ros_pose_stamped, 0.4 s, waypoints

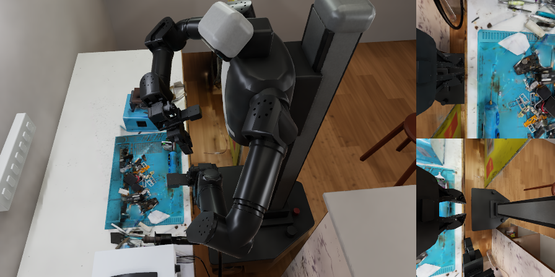R 223 -18 93, -37 0 -93, 0 100 0, 29. L 219 154 -30, 16 -9 -98, 0 -100 9, 9. Camera 221 716 1107, -6 -61 -79, -100 9 0
right_pose: {position: {x: 0.2230, y: -0.0185, z: 0.0931}, orientation: {x: -0.001, y: -0.982, z: -0.001, w: 0.191}}
right_gripper: {position: 0.0293}
left_pose: {position: {x: 0.2189, y: 0.1535, z: -0.0296}, orientation: {x: 0.996, y: 0.002, z: 0.080, w: 0.044}}
left_gripper: {position: 0.0087}

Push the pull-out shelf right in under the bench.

right_gripper: {position: 0.0297}
left_pose: {position: {x: 0.2307, y: 0.1531, z: -0.0286}, orientation: {x: 0.995, y: 0.002, z: 0.084, w: 0.044}}
left_gripper: {position: 0.0085}
